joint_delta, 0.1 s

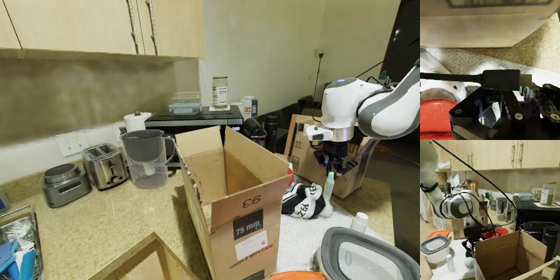R joints 4 9 -15 -148 -22 152 -58, 418 -109 129, -8 -21 -97, -93 37 0, 22. Camera 390 595 501, 63 -69 -36, -75 -66 -5

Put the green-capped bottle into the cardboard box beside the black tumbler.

R502363505507517353462478
